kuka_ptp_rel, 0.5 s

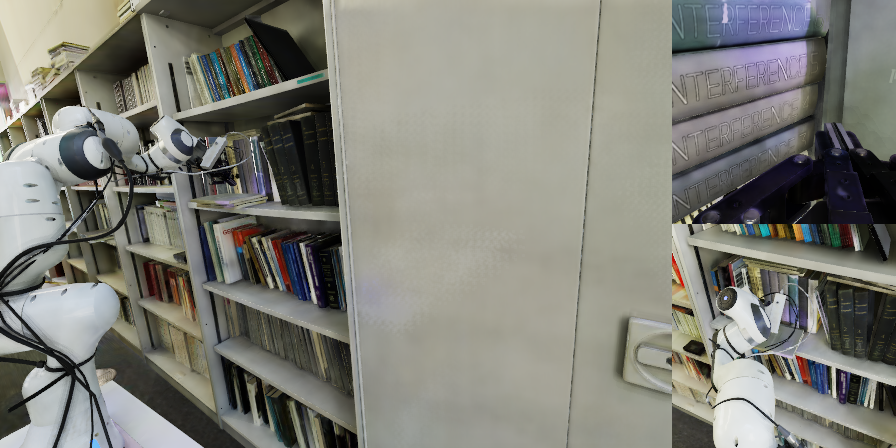R joints 50 11 -25 -88 -26 137 -48, 708 303 521, 72 -6 -69, -69 -2 -72, 0. Camera -131 -813 611, 79 58 -21, 58 -81 -8

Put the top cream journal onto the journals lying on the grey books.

PTP_REL {A1 0.12, A2 -18.50, A3 6.30, A4 -22.06, A5 -38.06, A6 0.79, A7 33.14}
